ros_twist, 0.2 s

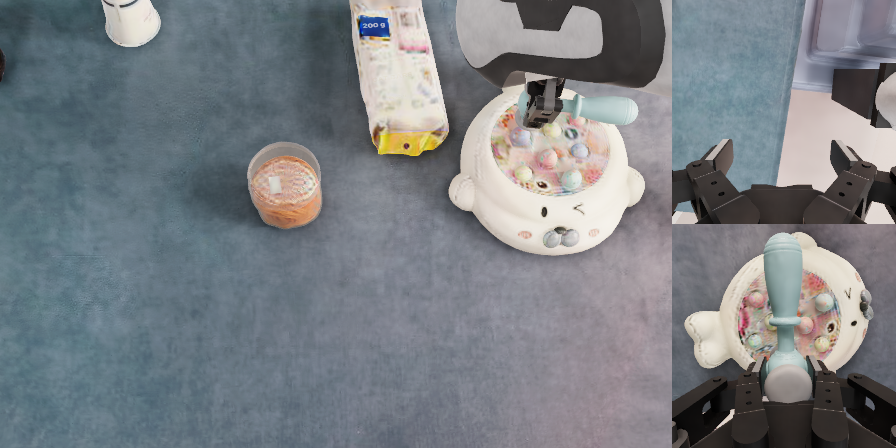R 604 -294 129, -1 -3 -100, -96 29 0, 35. L 325 256 315, -3 1 -100, -100 -1 3, 85. Camera 129 -6 879, 43 -6 -90, -15 -99 0

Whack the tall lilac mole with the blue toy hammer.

right_twist: {linear: {x: -0.001, y: 0.000, z: -0.003}, angular: {x: 0.00, y: 0.00, z: 0.00}}
right_gripper: {position: 0.000}
left_twist: {linear: {x: 0.000, y: 0.000, z: 0.000}, angular: {x: 0.00, y: 0.00, z: 0.00}}
left_gripper: {position: 0.085}
